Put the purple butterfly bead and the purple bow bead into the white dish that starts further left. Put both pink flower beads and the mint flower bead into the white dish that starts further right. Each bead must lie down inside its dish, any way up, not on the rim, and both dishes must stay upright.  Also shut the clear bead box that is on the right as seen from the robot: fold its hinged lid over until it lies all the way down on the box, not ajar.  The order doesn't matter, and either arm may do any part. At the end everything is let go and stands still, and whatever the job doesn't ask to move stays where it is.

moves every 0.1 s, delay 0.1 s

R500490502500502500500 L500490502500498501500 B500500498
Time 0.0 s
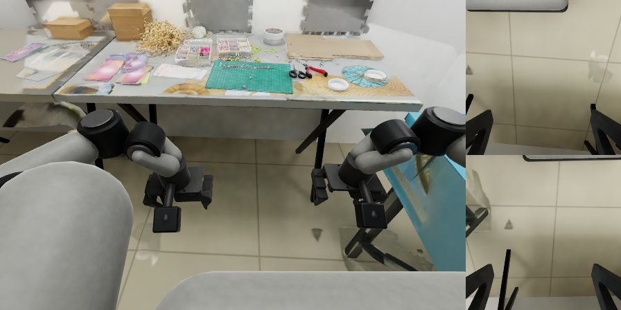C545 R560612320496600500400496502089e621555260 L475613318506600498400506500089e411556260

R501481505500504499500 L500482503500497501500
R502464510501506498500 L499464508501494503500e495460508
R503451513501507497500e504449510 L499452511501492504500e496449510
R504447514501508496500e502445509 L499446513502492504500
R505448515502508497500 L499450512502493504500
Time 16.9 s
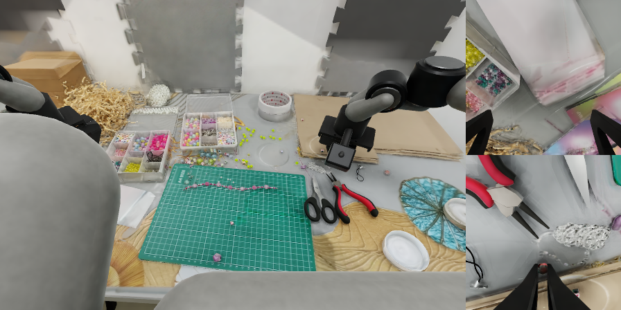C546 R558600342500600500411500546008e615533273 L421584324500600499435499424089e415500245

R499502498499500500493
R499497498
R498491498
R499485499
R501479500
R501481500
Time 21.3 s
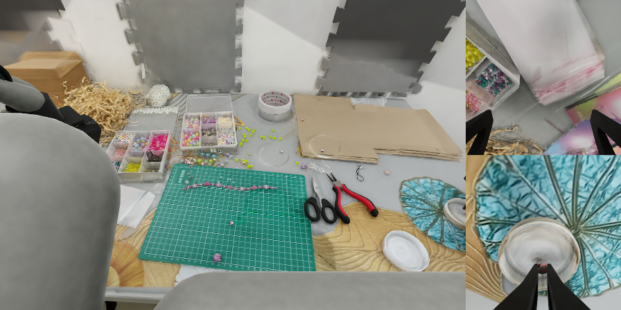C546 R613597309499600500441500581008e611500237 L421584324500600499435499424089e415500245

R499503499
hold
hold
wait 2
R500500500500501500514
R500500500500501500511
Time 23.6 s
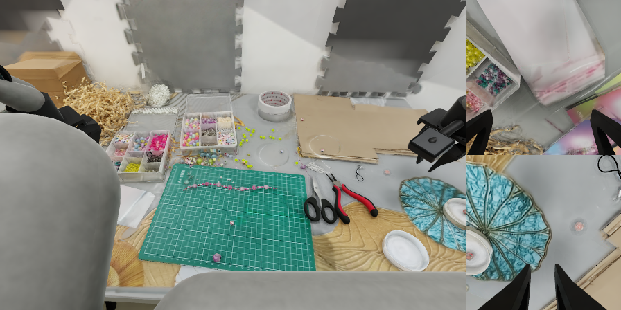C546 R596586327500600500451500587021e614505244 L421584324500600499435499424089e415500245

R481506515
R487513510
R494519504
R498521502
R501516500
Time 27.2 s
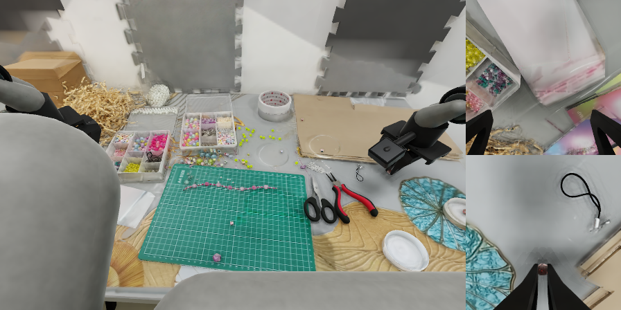C546 R588598334500600499454501589008e617514254 L421584324500600499435499424089e415500245

R498483500
R498491498
R497495499
R497497498
R497497499
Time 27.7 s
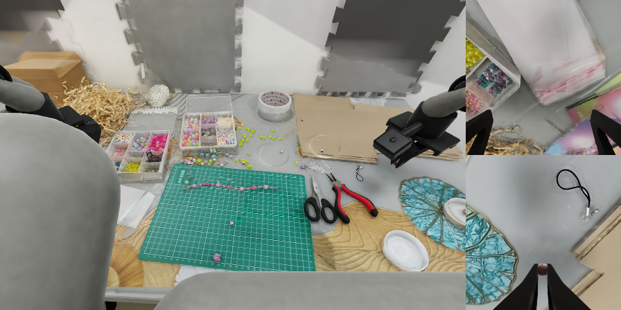C546 R588593334500600500454500589008e617512253 L421584324500600499435499424089e415500245

R497497499
R497497499
R497498499
R499499499
R500499500
hold
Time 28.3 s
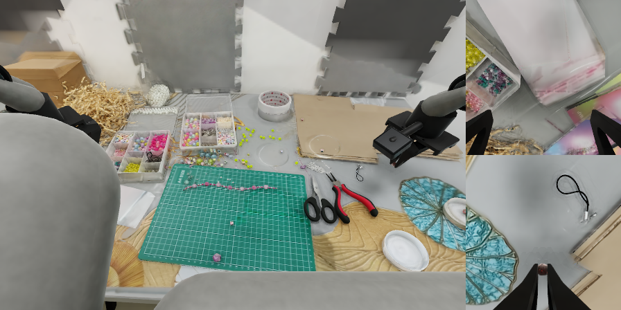C546 R587592334500600499453500588008e616511252 L421584324500600499435499424089e415500245

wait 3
R501492499
R502485497
R510483492
R514488485
R524495473
R531500464
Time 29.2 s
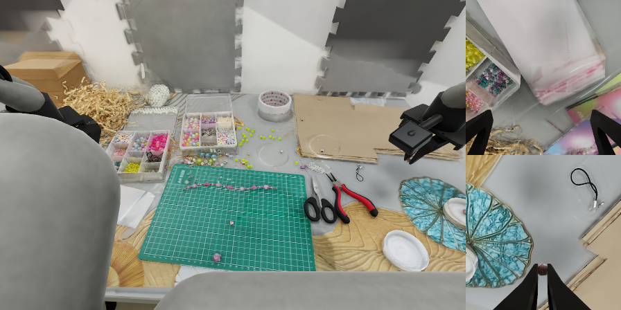C546 R591586329500600499452500588008e615506247 L421584324500600499435499424089e415500245

R537501459
R539499459
R533501466
R527503474
R516512485
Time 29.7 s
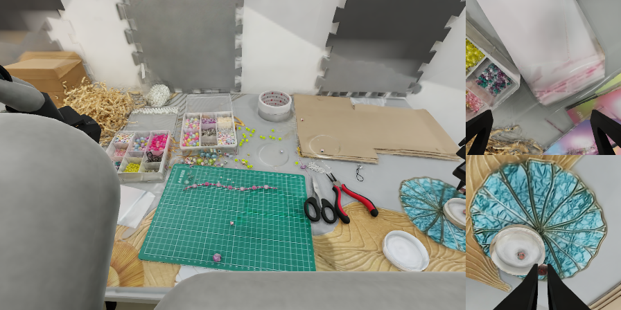C546 R605586312499600499452501588008e609497233 L421584324500600499435499424089e415500245

R510521491
R505524496
R502525497
R500519500
R500516499
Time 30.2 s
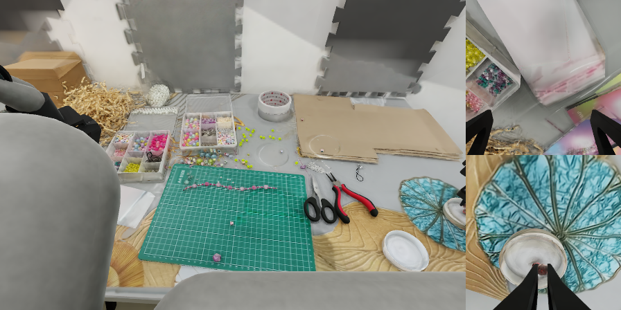C546 R609593308499600500452500588008e609497233 L421584324500600499435499424089e415500245

R502510500
R502506499
R502503499
R502503500
R502503500
R501503499
R501502499
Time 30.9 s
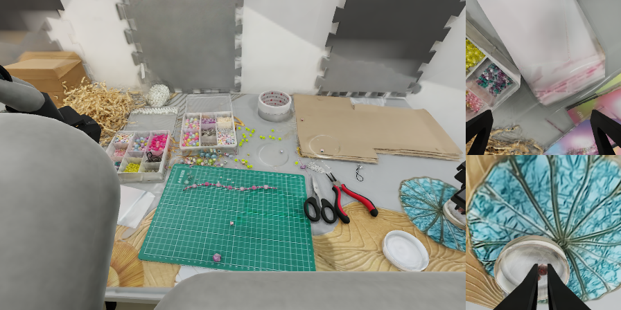C546 R609597308499600500452500588008e610498234 L421584324500600499435499424089e415500245

hold
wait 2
R500500500501500500514
R500500500501500500511
R500500499500500500509
hold
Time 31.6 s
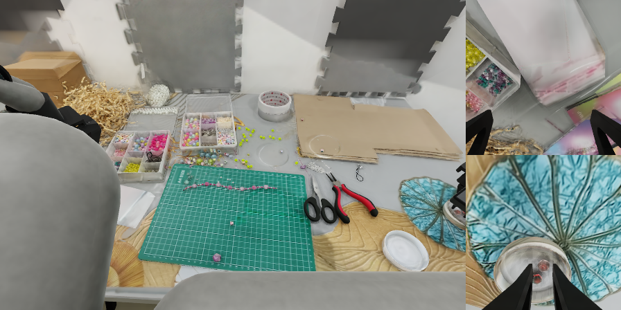C546 R609598308499600500452500588017e610498234 L421584324500600499435499424089e415500245

hold
hold
R500490500
R500481500
R497473502
R492470505501500500500
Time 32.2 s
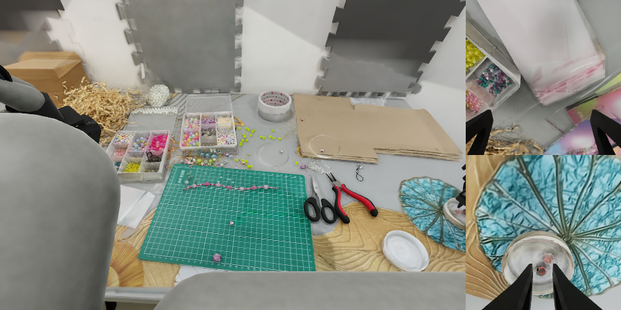C546 R610594308500600499453501588017e609498233 L421584324500600499435499424089e415500245

R481478508500502501500
R474486511500504501500
R461494517500506501500
R451497521501507501500
R443498524501507501500
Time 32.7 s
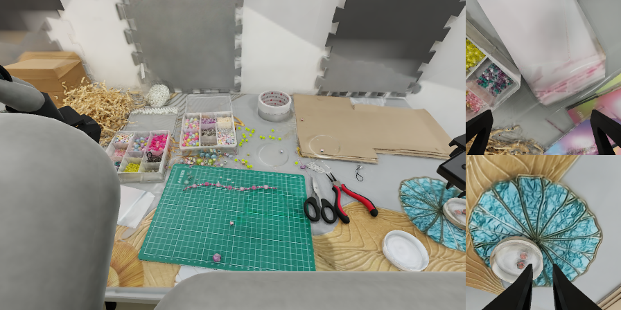C546 R599587313500600499461501592017e609498233 L421584324500600499435499424089e415500245

R441498524500508501500
R440498525500508501500
R438499524500507502500
R438499523500507502500
R438499523500507502500
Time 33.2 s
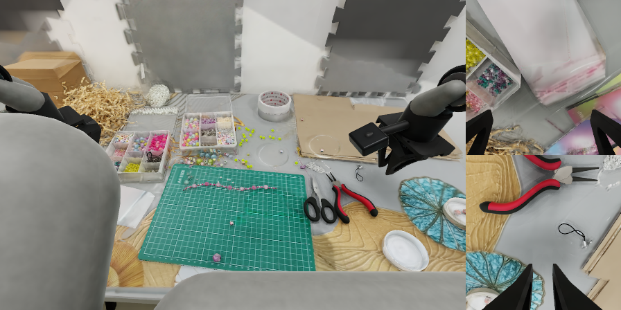C546 R574586324501600500476500597017e615507248 L421584324500600499435499424089e415500245

R438499523500506502500e484522563
R439498523500506502500e473512562
R451493523502505500500
R457492519502503500500
R473506509500503500500
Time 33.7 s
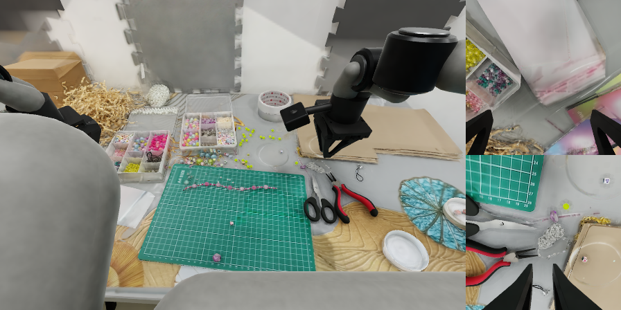C546 R546585336500600500491500600017e608519277 L421584324500600499435499424089e415500245

R483515505
R492521501e493506509
R497523501e496506506
R499517499
R497509501
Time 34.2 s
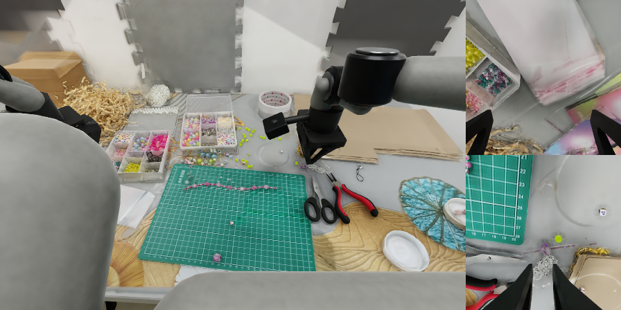C546 R541593337500600500494500600017e603523284 L421584324500600499435499424089e415500245

R498509500
R498509500
R499507500
R499503501
hold
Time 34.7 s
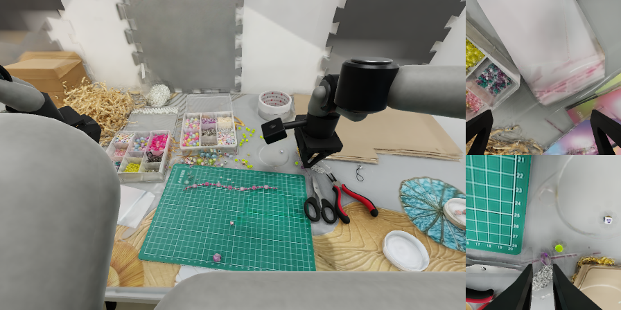C546 R540596337500600500494500600017e603525285 L421584324500600499435499424089e415500245

hold
hold
R498501501
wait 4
R500503500
R500506500
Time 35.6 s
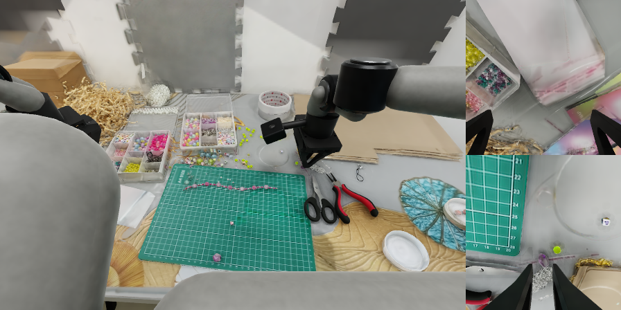C546 R540596338500600500494500600017e603525285 L421584324500600499435499424089e415500245

R501508499
R501508499
R500506500
R500505500
R499503500500500500483
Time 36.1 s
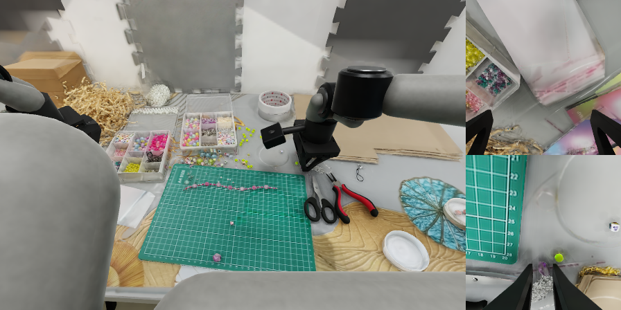C546 R540600337500600500494500600017e603527286 L421584324500600499435499424089e415500245

R500501499499500500483
R500501501500500500494
R501501500500500500494
R501501500500501500494
R501496501
R501491501
R500484500
R500478500
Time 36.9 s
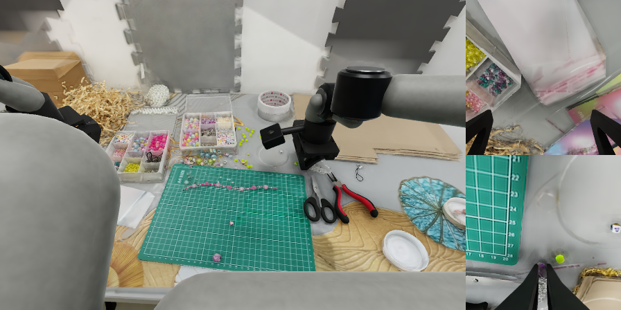C546 R540600337500600500493500600007e603527286 L421584324500600499435499424089e415500245

R501479500
R500483499
R500491498
R499494498
R500496498
